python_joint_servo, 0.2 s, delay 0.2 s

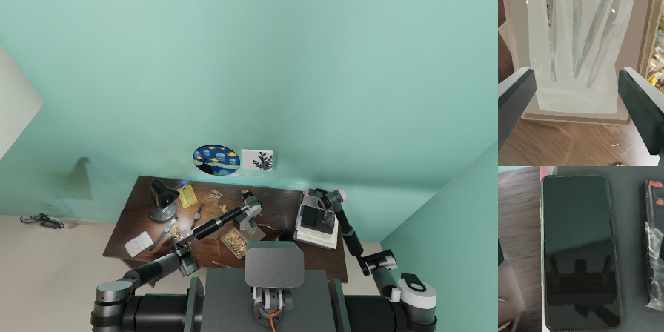R joints 135 -75 -115 -106 14 116 41, 524 -290 190, 49 -14 -86, -29 -96 0, 82. L joints -120 -102 149 -80 -20 105 70, 468 39 53, 1 -1 -100, -72 70 -2, 45. Camera -102 60 1281, 62 -2 -79, 0 -100 3
right.servo_j([2.352, -1.309, -2.012, -1.842, 0.238, 2.025, 0.723])
right.gripper.move(0.082)
left.servo_j([-2.099, -1.789, 2.605, -1.402, -0.350, 1.831, 1.227])
left.gripper.move(0.045)

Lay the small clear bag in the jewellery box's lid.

left.servo_j([-2.075, -1.789, 2.618, -1.362, -0.334, 1.782, 1.228])
left.gripper.move(0.041)
